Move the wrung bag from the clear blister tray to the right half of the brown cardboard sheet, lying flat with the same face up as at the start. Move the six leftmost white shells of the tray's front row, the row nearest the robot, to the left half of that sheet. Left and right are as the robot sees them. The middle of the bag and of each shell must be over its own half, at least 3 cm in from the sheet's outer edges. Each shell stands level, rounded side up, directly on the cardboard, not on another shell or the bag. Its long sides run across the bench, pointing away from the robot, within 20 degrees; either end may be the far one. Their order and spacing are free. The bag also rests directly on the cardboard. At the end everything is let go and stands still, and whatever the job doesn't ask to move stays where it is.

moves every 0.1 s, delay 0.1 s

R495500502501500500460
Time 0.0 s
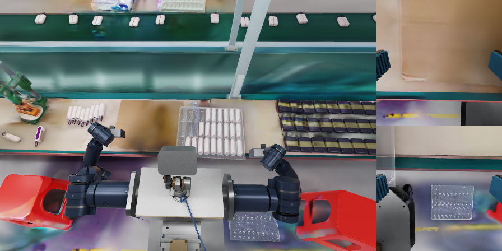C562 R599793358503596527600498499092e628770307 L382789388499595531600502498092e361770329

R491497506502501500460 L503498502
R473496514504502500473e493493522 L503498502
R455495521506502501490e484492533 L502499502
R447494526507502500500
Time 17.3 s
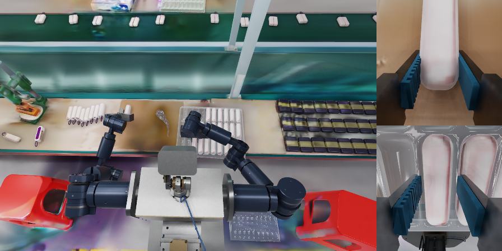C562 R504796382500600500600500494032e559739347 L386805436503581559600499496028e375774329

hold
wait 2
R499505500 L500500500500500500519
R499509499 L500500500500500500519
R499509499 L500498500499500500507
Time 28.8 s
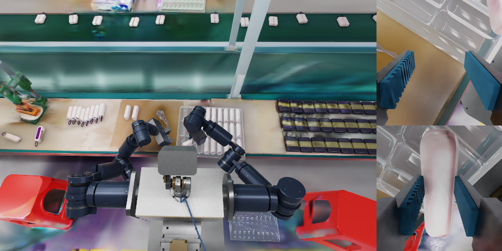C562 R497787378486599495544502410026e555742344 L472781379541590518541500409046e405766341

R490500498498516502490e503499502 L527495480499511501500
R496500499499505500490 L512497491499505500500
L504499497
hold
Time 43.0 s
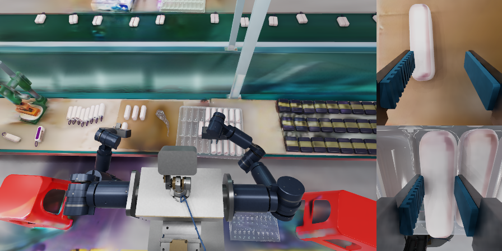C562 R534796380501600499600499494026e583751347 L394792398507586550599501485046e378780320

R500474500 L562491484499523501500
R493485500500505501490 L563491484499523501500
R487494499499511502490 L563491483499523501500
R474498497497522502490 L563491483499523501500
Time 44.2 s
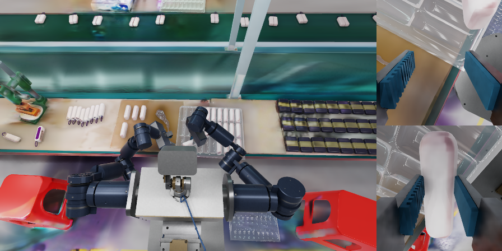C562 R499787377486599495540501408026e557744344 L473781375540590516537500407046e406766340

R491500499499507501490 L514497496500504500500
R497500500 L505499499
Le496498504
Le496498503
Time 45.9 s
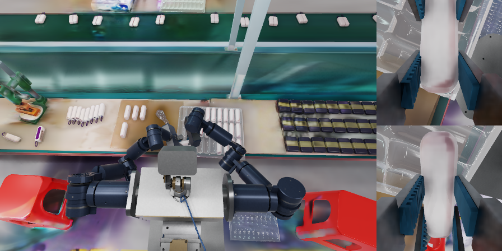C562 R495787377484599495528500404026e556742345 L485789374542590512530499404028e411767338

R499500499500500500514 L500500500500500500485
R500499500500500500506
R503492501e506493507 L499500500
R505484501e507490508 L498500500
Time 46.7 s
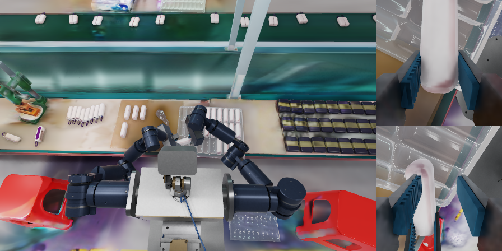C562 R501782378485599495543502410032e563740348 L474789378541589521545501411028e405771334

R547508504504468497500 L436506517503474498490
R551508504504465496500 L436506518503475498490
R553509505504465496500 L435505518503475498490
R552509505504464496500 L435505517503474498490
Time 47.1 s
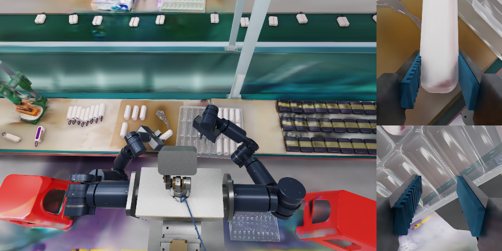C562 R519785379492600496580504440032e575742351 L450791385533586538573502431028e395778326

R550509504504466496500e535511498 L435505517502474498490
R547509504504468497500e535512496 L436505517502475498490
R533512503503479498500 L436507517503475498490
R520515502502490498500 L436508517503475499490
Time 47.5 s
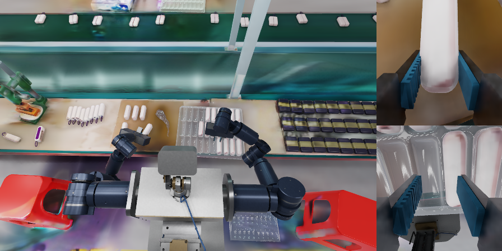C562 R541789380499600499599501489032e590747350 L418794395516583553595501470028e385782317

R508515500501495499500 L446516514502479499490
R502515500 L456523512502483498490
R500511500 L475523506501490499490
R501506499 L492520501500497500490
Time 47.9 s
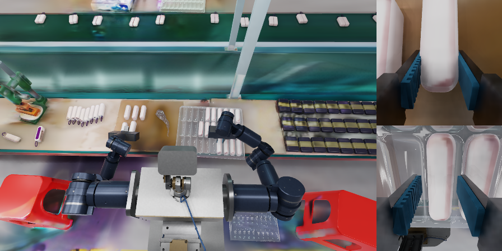C562 R543795380500600500600501494032e594749348 L400800400504581558600500494028e380784309

R501503500 L498513500
L499507499
L500504500
Re496503498 L500501500
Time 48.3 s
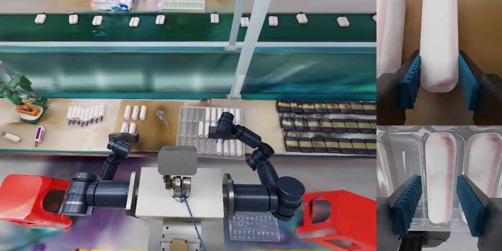C562 R543796380499600500600501494032e594750347 L399805400503581558600500495028e379785305

Re496503498
hold
hold
hold
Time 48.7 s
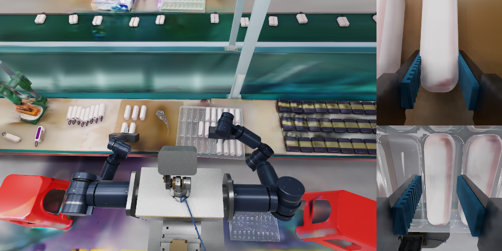C562 R543796380500600501600500494032e594751347 L399805400503582558600500496028e379785305

R500504500 L499500500500500500519
R501508500 L500500500500500500519
R501509500 L500498500500500500507
R501509500499501500500 L500495500
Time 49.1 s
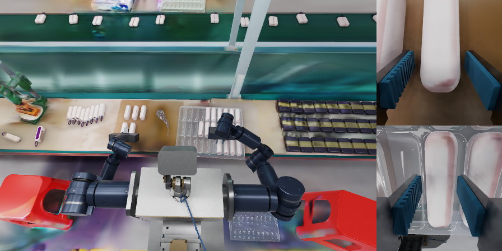C562 R543798380499600501600501494032e594752346 L399805400503582558600500496046e379785306

R501506500 L500487500497500500500
R500504500 L500479500495500500500
R500503500 L500475501496500500500
R500503500 L500476501496500501500
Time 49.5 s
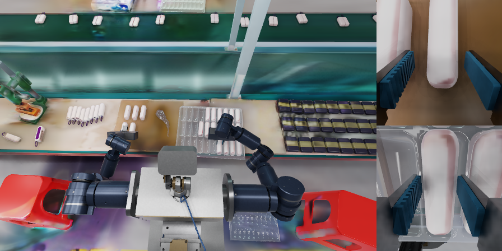C562 R543800380499600500600501493032e594753346 L398798400502585553600500496046e381783314

R500502500500500500476 L500484501
R500501500500500500476 L500491501
R500500500500500500482 L500497500e506499503
R500500500500500500482e496504497 Le506500501
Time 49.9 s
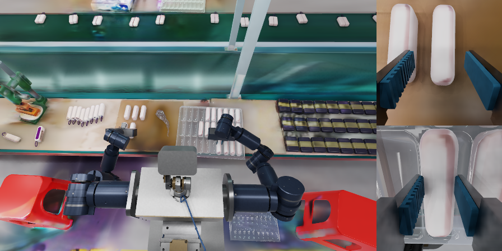C562 R542801380499600500600501494027e594753345 L398793400501586551600501496046e382780320

R500500500500500500482e496504497
hold
hold
R500496500 L504499498499502500500
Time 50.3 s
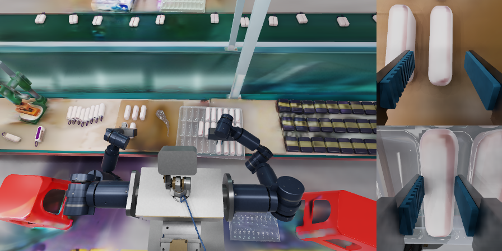C562 R543801380499600500600501494027e593754345 L399793400502586551600500496046e384780321

R501492500 L509499497499503500500
R500481500 L525496493499511500500
R499471500 L540494488499518500500
R499471501 L549492485499520501500
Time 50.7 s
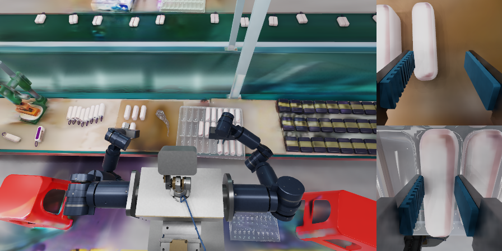C562 R544796380500600499600500493027e592752346 L406792398507587549599501485046e385780322

R500474500 L553491484499522501500
R492485499500505500490 L554491484499523501500
R484494499499511501490 L554491484498523501500
R467498497497522502490 L554491484498523501500
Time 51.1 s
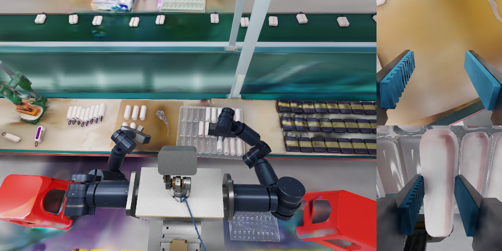C562 R541787379500600499599500487027e588747349 L429788390522588543588501452046e392778326

R453500495496531503490 L554491483499523500500
R447499495496534504490 L554491483499523500500
R445500495496536504490 L554491484499523501500e514485520
R444500494496536504490 L554490484499523501500e514482521
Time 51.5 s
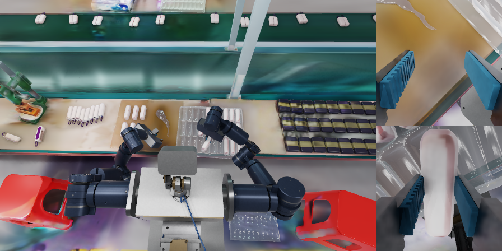C562 R519787378493600495576502435027e571746348 L456784381535589528562501421046e402772334

R445500494495535504490 L553490484499524501500
R451500494496531503490 L548491485499521501500
R457500495497528503490 L542492487499517501500
R473499497498516502490 L526495492499511500500
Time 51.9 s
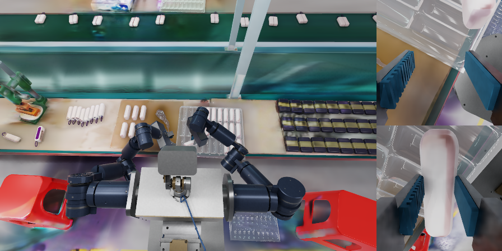C562 R500787377486599495539501408027e559744345 L474781375540590516537500407046e408766340

R488500498499506501490e498494502 L511497496499505499500e499493508
R495500499e503496504 L504499499e495496506
hold
hold
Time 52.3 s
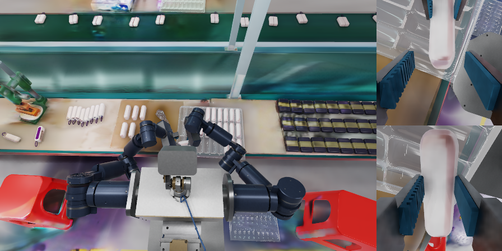C562 R494787377483599495528500404027e556742345 L480780373542590512529499404046e410763342

hold
L503507500
L507513501
L510518501
L512522501501500501500
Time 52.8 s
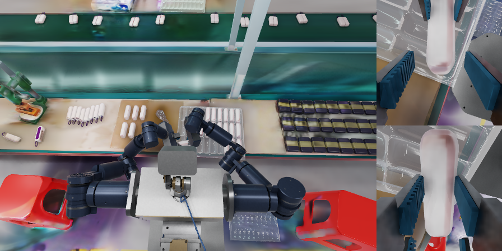C562 R494787377483599495528500404027e556742345 L482783373542590511529498404046e410764341

L508516501
Re505496504 L503508501
Re505496505 L501503501500500500466
L501501500500500500466e506503495
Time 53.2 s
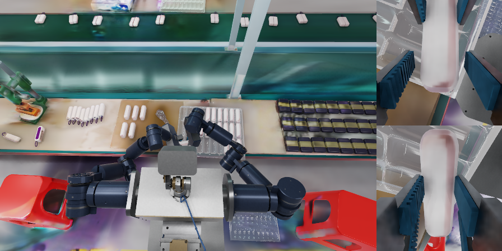C562 R494788376484599495528500404027e557741345 L485789374542590512529499404037e410766339

L500500500500500500484e506503494
L500500499500500500485
R500500500500499500514 L500500500500500500485
R501499500500500500505
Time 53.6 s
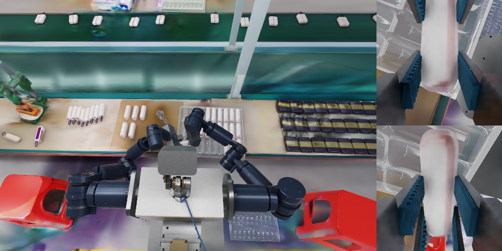C562 R494788377484599495528500404030e557741346 L485789374542590512529500404028e411767338

R503491500 L499500500
R506484501 L499500500
R514485501 L486501505501493499490
R522487500 L472502510501486499490
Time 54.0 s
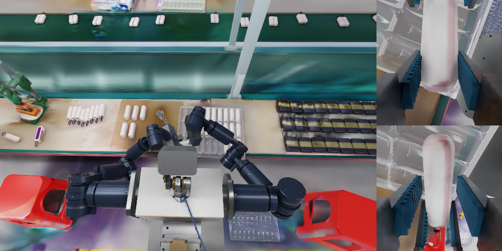C562 R496783377484599495528500404031e559740347 L484789374542590514531500405028e410768337

R530489500 L454504515502478498490
R535490501 L442505519504472497490e479523474
R523494501e519502506 L436507520504471498490e480522472
R510498500 L436506520503470498490
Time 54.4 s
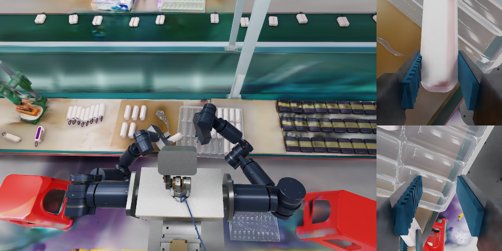C562 R508778377483599496528500404031e566741349 L463791382537587532562503422028e401775330

R504499500 L436505520503470498490
L436505520503470498490
L436507520504470497490
L436508520504470497490
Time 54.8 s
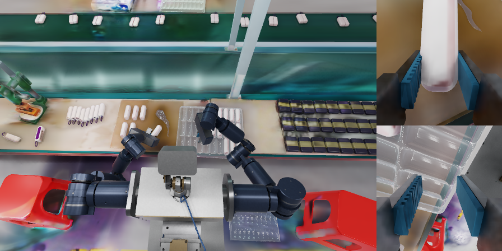C562 R509778377483598495528500404031e568742350 L436793392520584550591502458028e393781321

L445515517503474498490
L453522514502479499490
L472524508501488499490
L490522503501495500490
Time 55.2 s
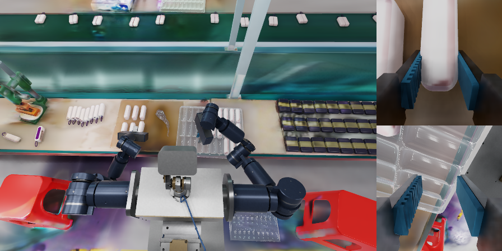C562 R509778377483598495528500404031e568742350 L414800399504581558600500493028e388784312

L496514500
L498508499
L499504500
hold
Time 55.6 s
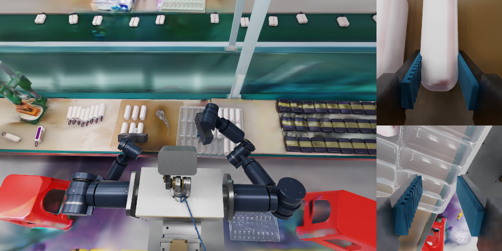C562 R509778377483598495528500404031e568742350 L412805400502581559600500496028e386785307

hold
hold
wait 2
L500500500500500500519
L500499500500500500519
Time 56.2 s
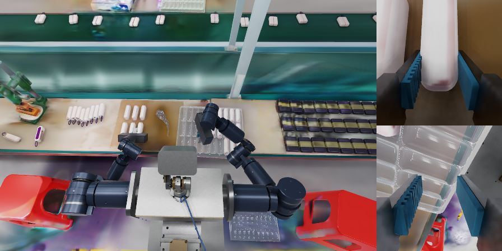C562 R509778377483598495528500404031e568742350 L412805400502581559600500496033e386785307

L500493500499500500507
L500488500497500500500
L500476500495500500500
L500465500494500500500
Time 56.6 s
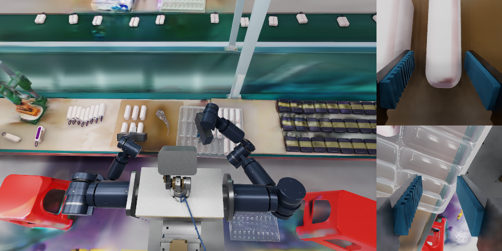C562 R509778377483598495528500404031e568742350 L411802399501583555600501497046e387784312

L490469501496500499500
L480478501
L472482501
L467482501
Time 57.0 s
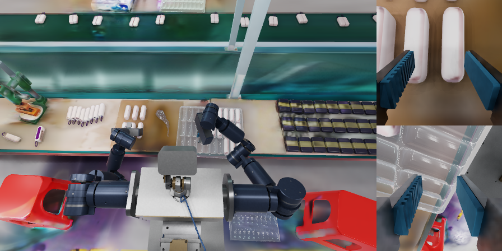C562 R509778377483598495528500404031e568742350 L406790400502586551600499497046e389779323

L476487500
L488493500
L495498500
hold
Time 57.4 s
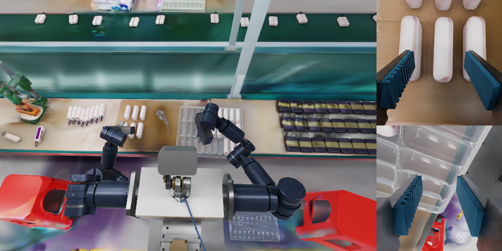C562 R509778377483598495528500404031e568742350 L397786400502586551600499497046e385777326

hold
hold
hold
hold
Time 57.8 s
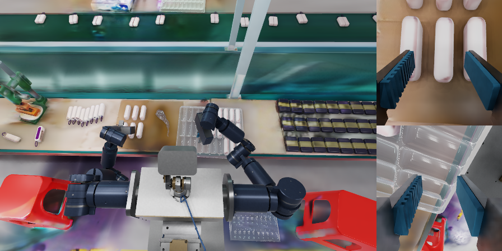C562 R509778377483598495528500404031e568742350 L397786400502586551600499497046e385777326

hold
hold
hold
hold
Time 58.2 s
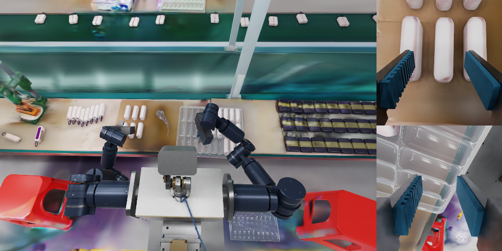C562 R509778377483598495528500404031e568742350 L397786400502586551600499497046e385777326

hold
hold
hold
hold
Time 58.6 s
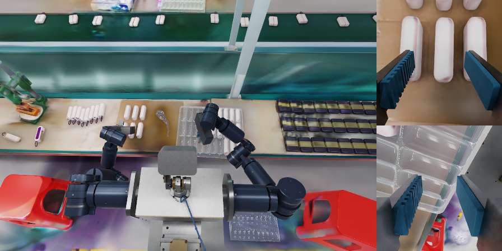C562 R509778377483598495528500404031e568742350 L397786400502586551600499497046e385777326

done
